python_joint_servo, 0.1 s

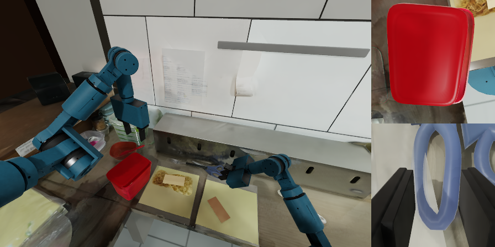R joints 127 -95 70 85 29 -86 145, 552 -183 23, 37 54 -76, 88 -47 9, 23. L joints -157 -99 131 -74 -43 127 -25, 561 203 275, 1 1 -100, -51 -86 -1, 70. Torso joints 317. Base. Camera 58 1 689, 81 0 -58, 0 -100 1
right.servo_j([2.219, -1.665, 1.224, 1.480, 0.508, -1.495, 2.526])
right.gripper.move(0.023)
left.servo_j([-2.740, -1.733, 2.284, -1.284, -0.753, 2.215, -0.436])
left.gripper.move(0.070)
torso.move(0.317)
base.move(0.000, 0.000, 0.000)

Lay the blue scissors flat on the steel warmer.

right.servo_j([2.211, -1.648, 1.235, 1.499, 0.521, -1.507, 2.518])
right.gripper.move(0.000)
left.servo_j([-2.756, -1.740, 2.283, -1.263, -0.753, 2.210, -0.432])
left.gripper.move(0.072)
